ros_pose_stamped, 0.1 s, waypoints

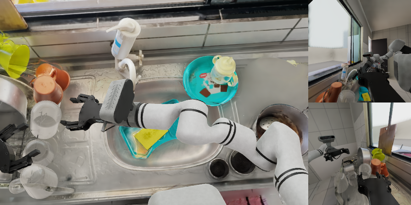R 342 255 252, 24 89 -38, 94 -31 -13, 62. L 251 320 348, 44 -90 5, -90 -44 1, 62. Camera 107 58 928, 34 -3 -94, -8 -100 0
right_pose: {position: {x: 0.3418, y: 0.2551, z: 0.2525}, orientation: {x: -0.693, y: -0.459, z: -0.417, w: 0.368}}
right_gripper: {position: 0.0620}
left_pose: {position: {x: 0.2509, y: 0.3200, z: 0.3477}, orientation: {x: 0.586, y: -0.362, z: 0.612, w: 0.388}}
left_gripper: {position: 0.0620}

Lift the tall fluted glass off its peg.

right_pose: {position: {x: 0.3417, y: 0.2692, z: 0.2519}, orientation: {x: -0.692, y: -0.460, z: -0.417, w: 0.369}}
left_pose: {position: {x: 0.2452, y: 0.3213, z: 0.3493}, orientation: {x: 0.582, y: -0.367, z: 0.614, w: 0.388}}
